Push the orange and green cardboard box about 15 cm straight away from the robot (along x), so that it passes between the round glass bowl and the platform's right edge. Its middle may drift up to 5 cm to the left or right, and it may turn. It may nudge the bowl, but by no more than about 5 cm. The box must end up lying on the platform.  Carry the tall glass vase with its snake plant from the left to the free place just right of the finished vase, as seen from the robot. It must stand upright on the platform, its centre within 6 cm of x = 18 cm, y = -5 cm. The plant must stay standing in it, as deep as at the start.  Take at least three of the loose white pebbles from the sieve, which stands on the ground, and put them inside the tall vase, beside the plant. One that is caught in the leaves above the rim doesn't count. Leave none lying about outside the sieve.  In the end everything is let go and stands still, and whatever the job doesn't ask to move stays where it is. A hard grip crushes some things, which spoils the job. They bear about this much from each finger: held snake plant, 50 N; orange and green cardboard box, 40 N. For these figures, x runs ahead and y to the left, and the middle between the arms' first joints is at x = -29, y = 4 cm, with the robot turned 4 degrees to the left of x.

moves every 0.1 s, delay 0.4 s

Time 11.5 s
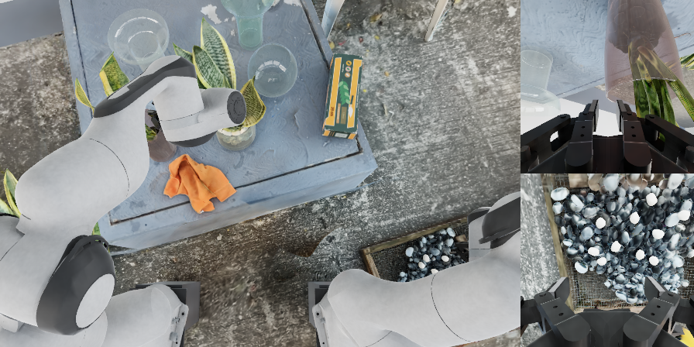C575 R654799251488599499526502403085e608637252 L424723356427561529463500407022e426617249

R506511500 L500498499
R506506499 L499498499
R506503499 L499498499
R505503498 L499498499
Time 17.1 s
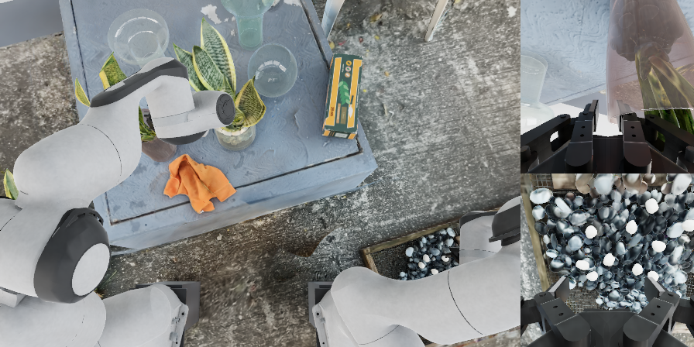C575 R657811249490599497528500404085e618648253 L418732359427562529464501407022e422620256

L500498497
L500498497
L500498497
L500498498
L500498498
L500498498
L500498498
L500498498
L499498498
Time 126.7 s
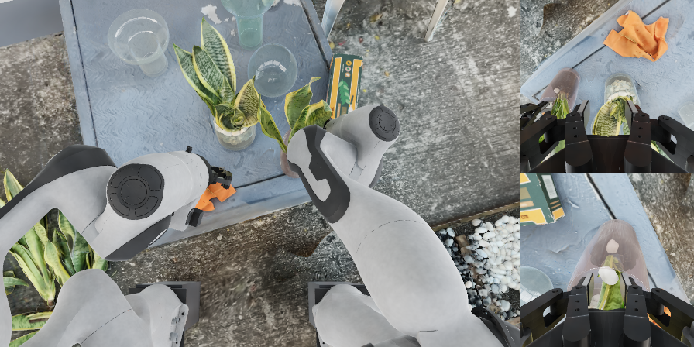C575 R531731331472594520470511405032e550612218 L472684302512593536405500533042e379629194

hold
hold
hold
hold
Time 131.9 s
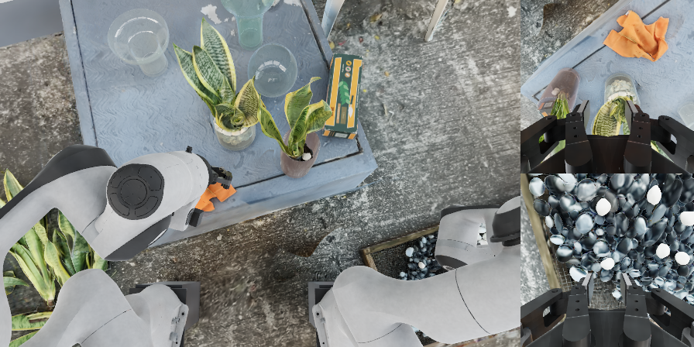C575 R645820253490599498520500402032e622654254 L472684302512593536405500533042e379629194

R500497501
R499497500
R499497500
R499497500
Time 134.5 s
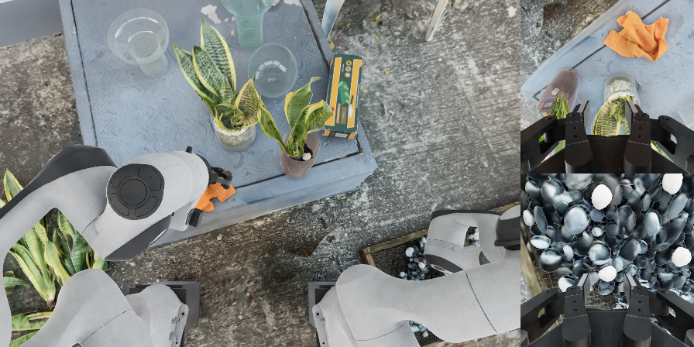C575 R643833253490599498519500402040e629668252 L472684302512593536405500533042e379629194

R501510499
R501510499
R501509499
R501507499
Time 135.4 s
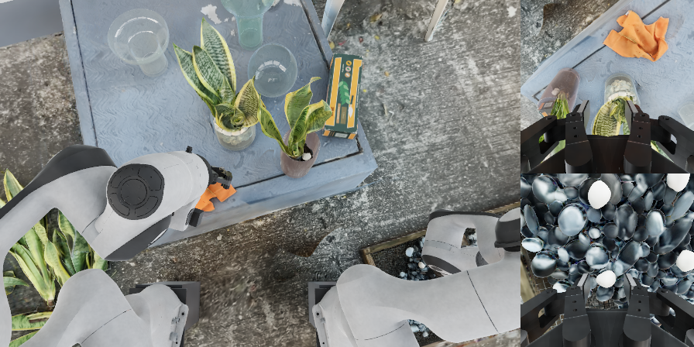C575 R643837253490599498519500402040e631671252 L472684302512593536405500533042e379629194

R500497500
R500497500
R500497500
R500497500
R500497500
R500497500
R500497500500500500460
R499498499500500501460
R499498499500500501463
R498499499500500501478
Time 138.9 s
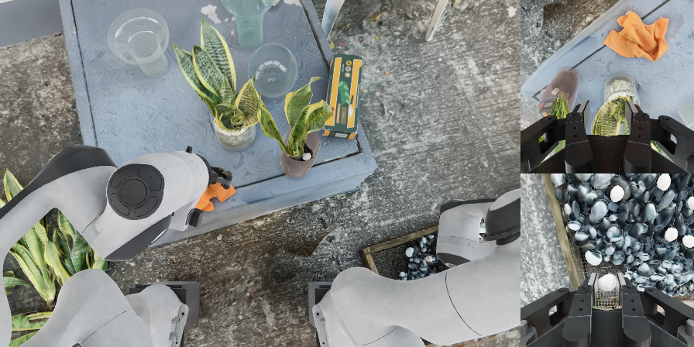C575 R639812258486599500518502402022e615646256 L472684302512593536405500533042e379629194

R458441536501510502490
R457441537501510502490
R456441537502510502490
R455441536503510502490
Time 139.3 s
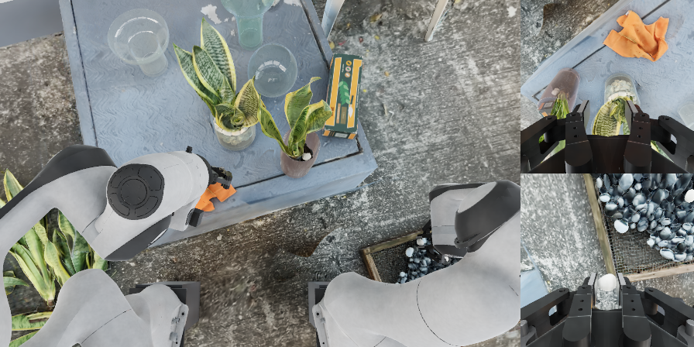C575 R625792272480598503507504400022e593629255 L472684302512593536405500533042e379629194

R454441535503510502490
R454441535503510501490
R452442535503510501490
R451443536503509500490
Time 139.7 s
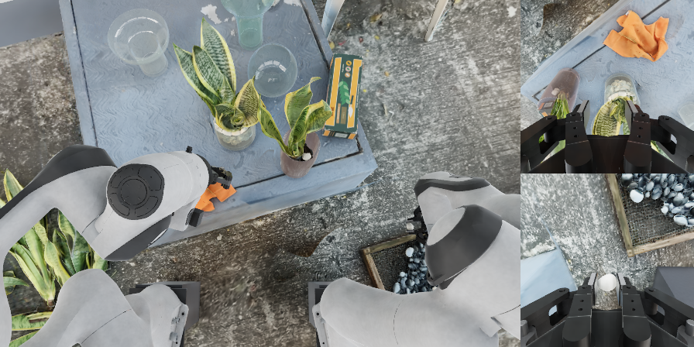C575 R613778281477597504500504400022e579619246 L472684302512593536405500533042e379629194

R450444535503509500490
R449445534503509500490
R449446533503509500490
R447446533503509501490
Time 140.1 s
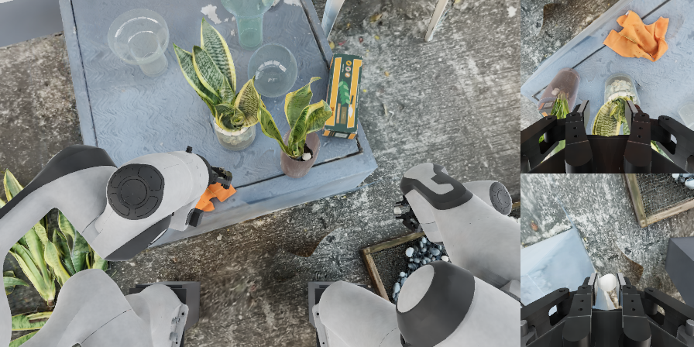C575 R599762291474596508491506401022e566613229 L472684302512593536405500533042e379629194

R446447533504509501490
R443446535504509502490
R442446537505509502490
R445454537504508502490
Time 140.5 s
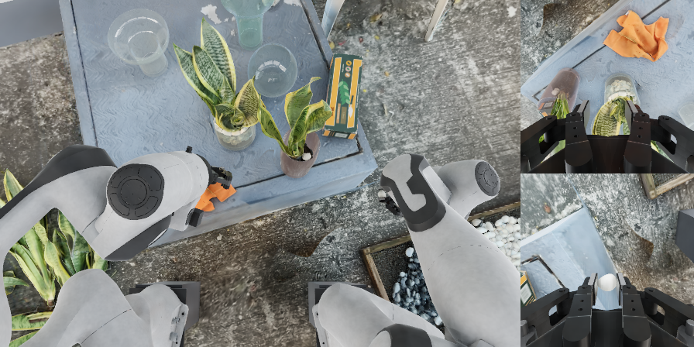C575 R581745301472595511484507402022e555613212 L472684302512593536405500533042e379629194

R449463536504507502490
R453471534503506503490
R465480528502505503490
R465486529502504503490
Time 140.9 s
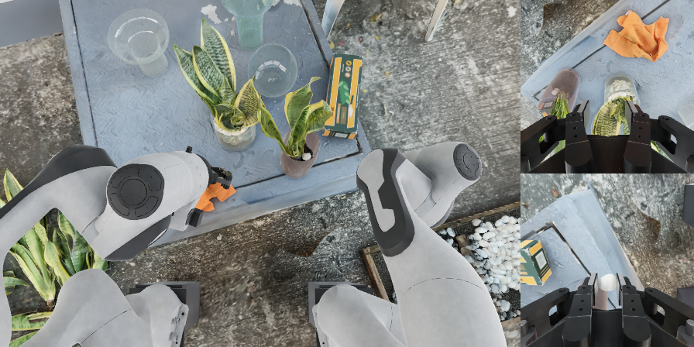C575 R565731308473595515478509403022e548615201 L472684302512593536405500533042e379629194

R463489532501504503490
R460492534501504503490
R464494533501503503490
R467498533501503503490
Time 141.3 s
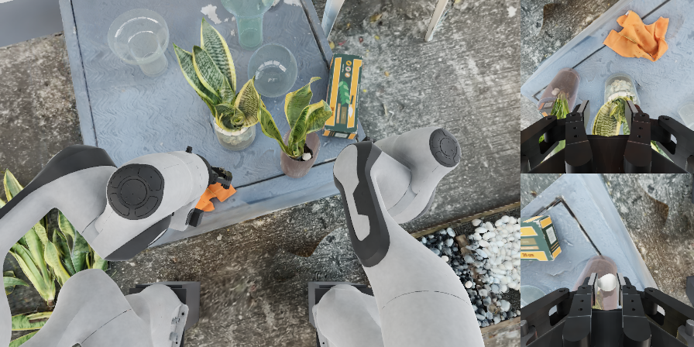C575 R555724314473595518475511404022e546616197 L472684302512593536405500533042e379629194

R472500532501503503490
R474501531502504503490
R476501530502504503490
R478501527502503503490
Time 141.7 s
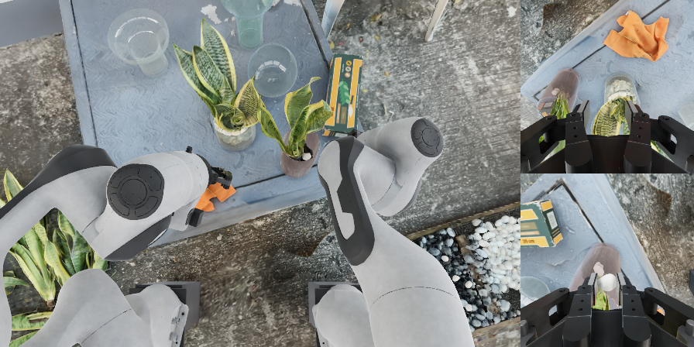C575 R546722318473595518474511404022e546616199 L472684302512593536405500533042e379629194

R479500525502503503490
R480499525502503503490
R480499524502504502490
R480499524502504502490
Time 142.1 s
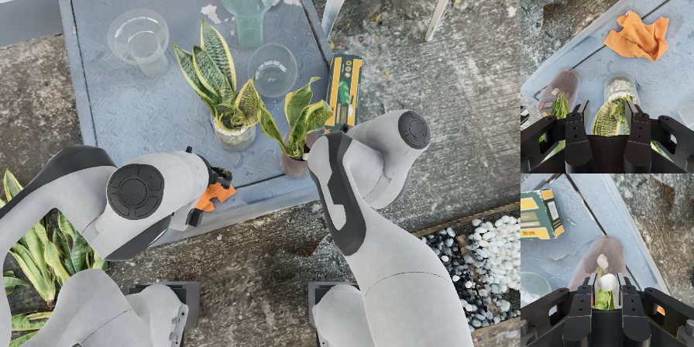C575 R541722322473595518474510404022e547615203 L472684302512593536405500533042e379629194

R481499523502503503490
R484499521502503503490
R486499520502503503490
R487499519502503503490
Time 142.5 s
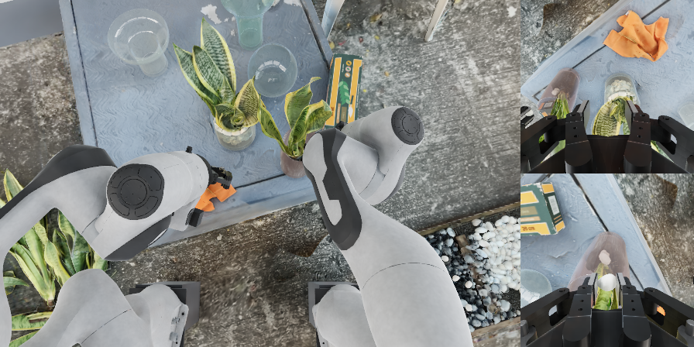C575 R539723324473595518474510404022e547614205 L472684302512593536405500533042e379629194

R487498518502503503490
R488498518502503503490
R489499515501503502490
R492500510
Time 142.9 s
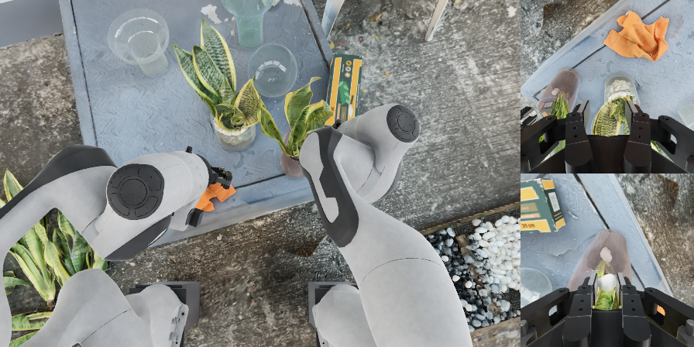C575 R538723325473595518474510404022e547614207 L472684302512593536405500533042e379629194

R496501506
hold
R502499499
R502498498
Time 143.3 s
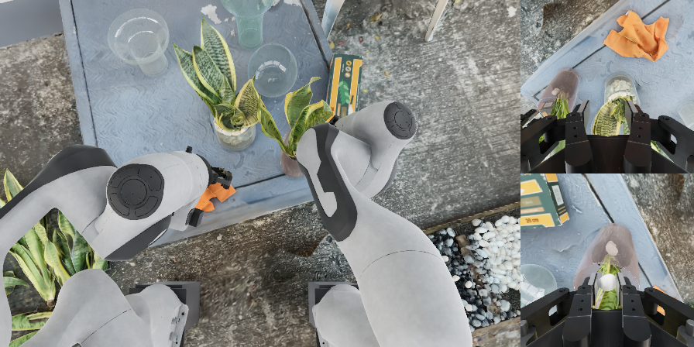C575 R535722328472594520471511405022e548614209 L472684302512593536405500533042e379629194

R502498497
R502498497
R502498497
R502498497
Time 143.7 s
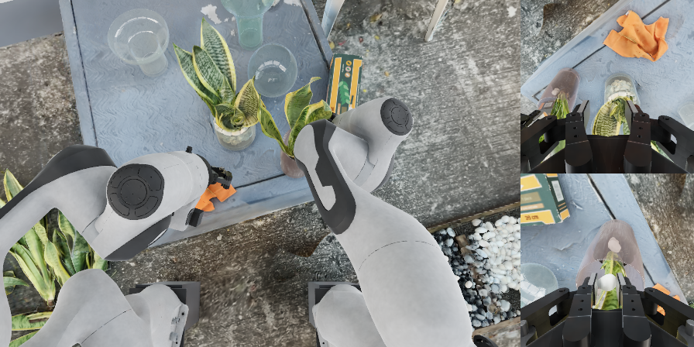C575 R534723330471594519471511405022e548613211 L472684302512593536405500533042e379629194

R502498497
R502498497
R502498497
R502499497
R502500497
R502501497
R502501497
R501501498
hold
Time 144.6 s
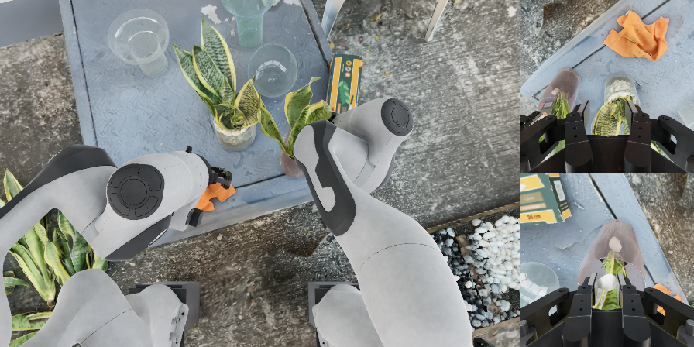C575 R534722330472594520471512405022e548613211 L472684302512593536405500533042e379629194

hold
hold
R499501501
R499503501
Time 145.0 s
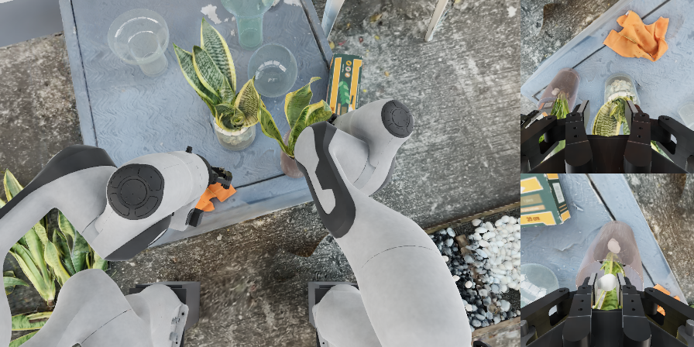C575 R534723329472594520470512405022e548613210 L472684302512593536405500533042e379629194

R498506501
R497509502
R495512503
R494514505
R493516506
R492518508
R492516509
R492516509
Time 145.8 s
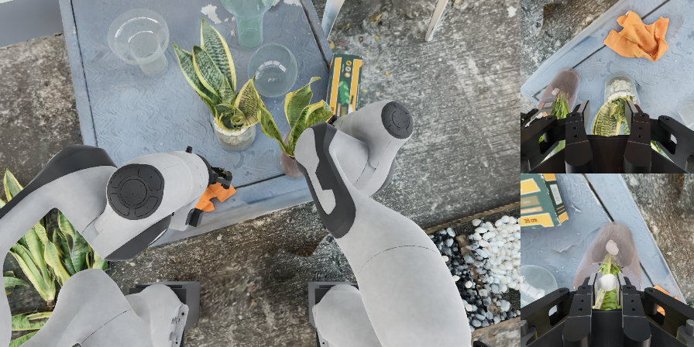C575 R535723328472594520470511405022e548613210 L472684302512593536405500533042e379629194

R492516509
R492514509
R492514509
R491516508
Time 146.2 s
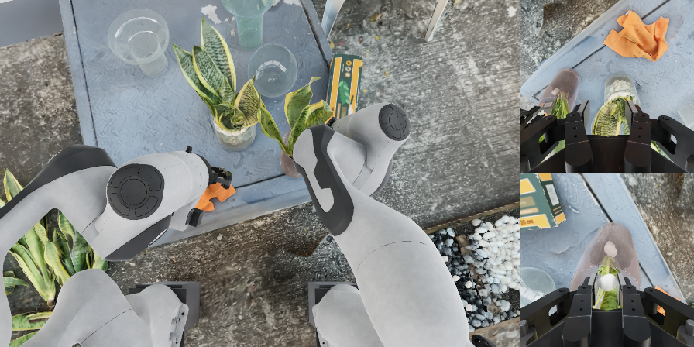C575 R534726328472594519469510405022e548613212 L472684302512593536405500533042e379629194

R491516508
R492514508
R493511507
R494509507
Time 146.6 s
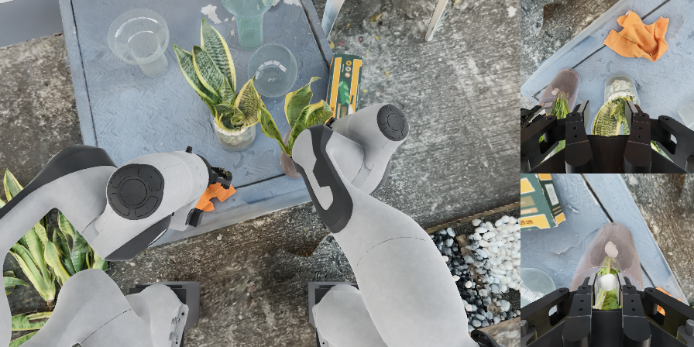C575 R534727329472594520469510406022e548613213 L472684302512593536405500533042e379629194

R494508507
R494508507
R494507506
R496505505
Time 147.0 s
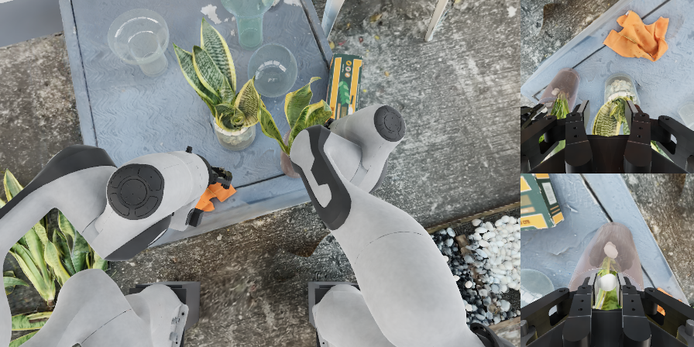C575 R533729329472594519469510406022e548613215 L472684302512593536405500533042e379629194

R498502505
R499499504
R500497503
R500497502
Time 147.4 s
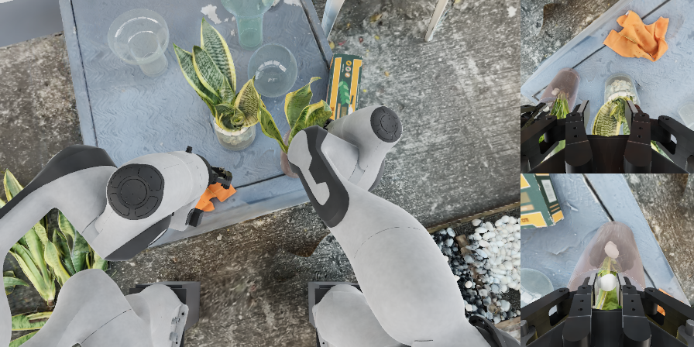C575 R532730329472594520470511405022e549613216 L472684302512593536405500533042e379629194

R501497501
hold
hold
R501500498
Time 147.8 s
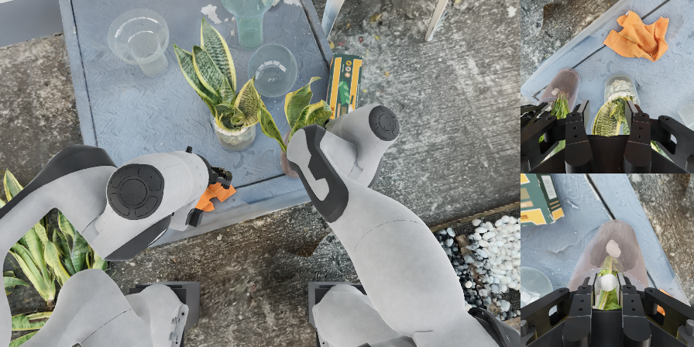C575 R531731331472594520471511405022e549613218 L472684302512593536405500533042e379629194

R501500498
R501500498
R501500498
R501500498
R501500498
R501500498
R501500498500500500514
R501500498500500500508
R501500498500500500508
R501500498
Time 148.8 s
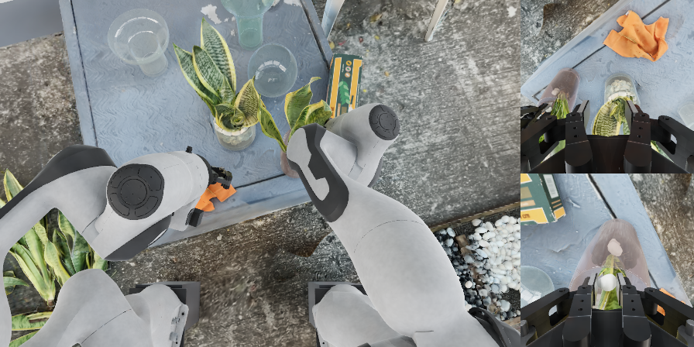C575 R531731331472594520471511405022e549613218 L472684302512593536405500533042e379629194

R501500498
R500500498
hold
hold
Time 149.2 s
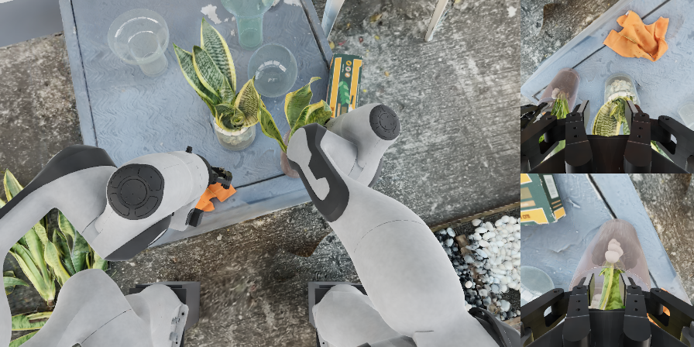C575 R532731331472594520470511405030e549613218 L472684302512593536405500533042e379629194

hold
hold
R502492498
R504485498
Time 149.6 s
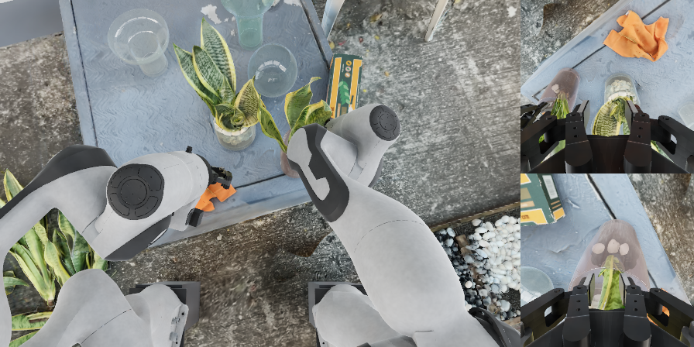C575 R532731331472594520470511405030e549613218 L472684302512593536405500533042e379629194

R510474494
R516464492
R527467485
R534474480
R537484477
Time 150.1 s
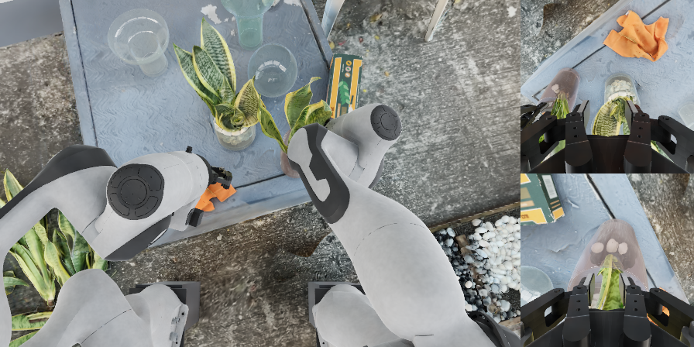C575 R532730330471594520471511405030e549613216 L472684302512593536405500533042e379629194

R530494480500499497500
R526498482499499497500
R522500485499499497500
R521500487499500497500
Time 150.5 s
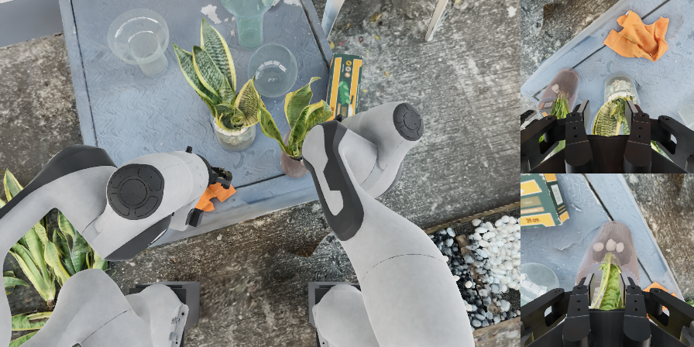C575 R538720327469593520470511405030e547614207 L472684302512593536405500533042e379629194

R520499488499500497500
R518499489499500497500
R516499491499499497500
R515499491499499497500
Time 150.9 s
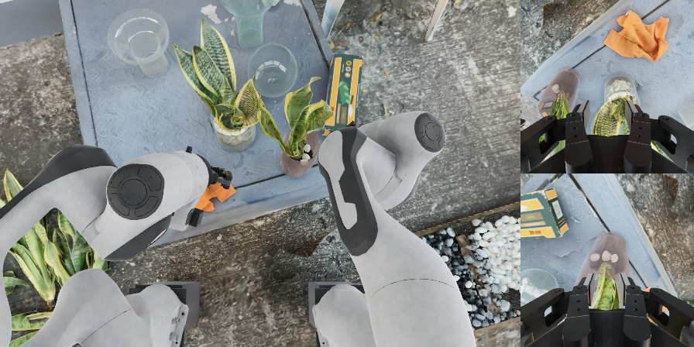C575 R544719322469593521470511405030e546616201 L472684302512593536405500533042e379629194

R515499492499499496500
R515499492499500496500
R513499493499500497500
R511499494
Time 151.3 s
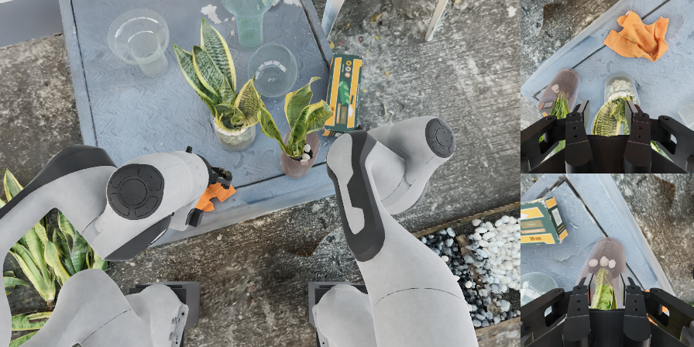C575 R548719319469593521470511405030e545616198 L472684302512593536405500533042e379629194

R509500496499500497500
R508500497499500497500
R507501497499499497500
R507501497499499497500
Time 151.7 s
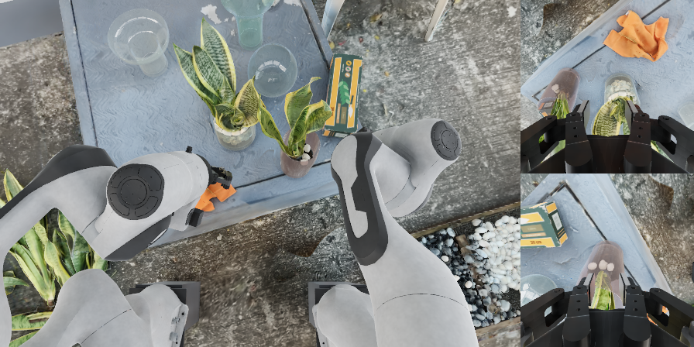C575 R550718318469593520470511405030e545617197 L472684302512593536405500533042e379629194

R506500498
R503500499
hold
hold
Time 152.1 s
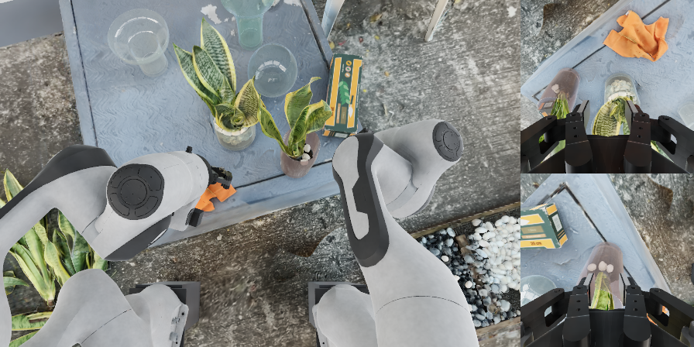C575 R550718318469593520471511405030e545617197 L472684302512593536405500533042e379629194

hold
hold
hold
hold
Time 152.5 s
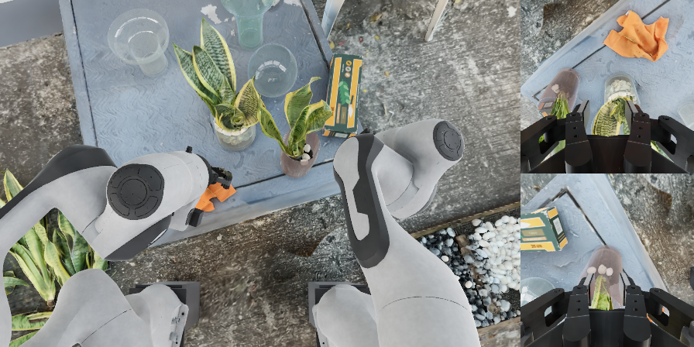C575 R552718317471594520472511405030e545617196 L472684302512593536405500533042e379629194

hold
hold
hold
hold
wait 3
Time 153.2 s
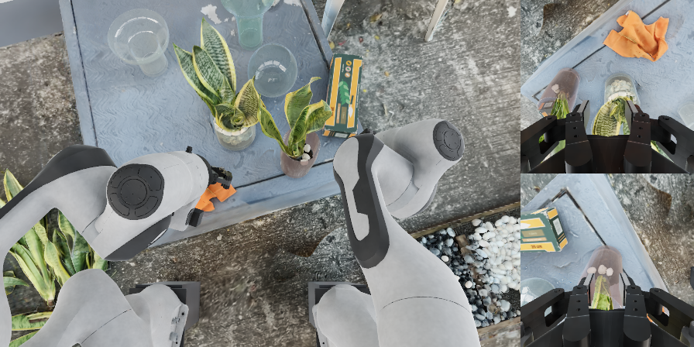C575 R552718317471594520471511405030e545617196 L472684302512593536405500533042e379629194

hold
hold
hold
hold
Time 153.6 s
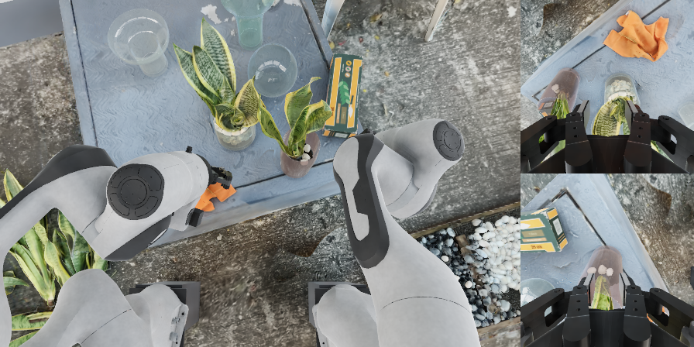C575 R552718317471594520471511405030e545617196 L472684302512593536405500533042e379629194

done
